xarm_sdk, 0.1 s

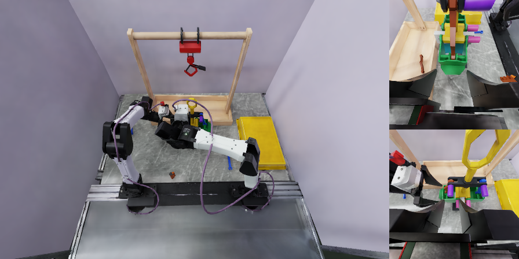R 276 56 281, 93 -6 -36, -6 -100 1, 40. L 348 120 167, -4 -95 -32, -100 4 0, 86. Camera -184 0 968, 53 -1 -85, -1 -100 0
right.set_servo_cartesian([276.1, 56.1, 281.5, 178.0, -69.1, -1.4])
right.set_gripper_position(394)
left.set_servo_cartesian([348.5, 119.8, 166.7, 179.5, -71.1, -91.9])
left.set_gripper_position(843)

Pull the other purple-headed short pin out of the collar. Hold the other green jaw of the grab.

right.set_servo_cartesian([277.8, 59.1, 280.5, 177.8, -69.6, -1.3])
right.set_gripper_position(399)
left.set_servo_cartesian([346.3, 104.2, 164.8, 179.8, -73.2, -92.6])
left.set_gripper_position(847)
